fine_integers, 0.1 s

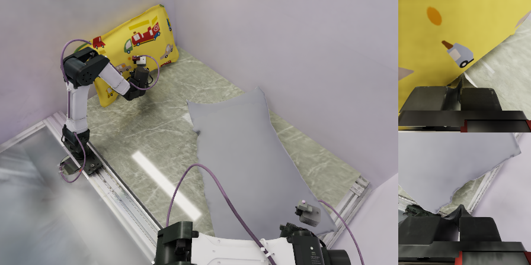R 239 -465 192, 47 24 -85, 44 -90 -1, 0. L 422 474 28, 54 76 -36, 80 -60 -8, 0. Camera -17 -402 951, 39 41 -83, 72 -69 0
23882,-46504,19212,-28287,-6513,-7974,0,42157,47359,2816,-20038,-9333,-13118,0

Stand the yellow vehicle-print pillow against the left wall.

23886,-46504,19218,-28286,-6513,-7976,0,45197,48873,4560,-19588,-9474,-14209,0
